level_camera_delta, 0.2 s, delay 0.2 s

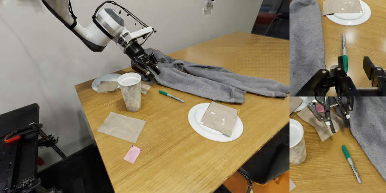R 24 321 558, 63 57 -53, -65 0 -76, 40. Camera 420, -5 63 78, 100 7 0

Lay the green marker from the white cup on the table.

done
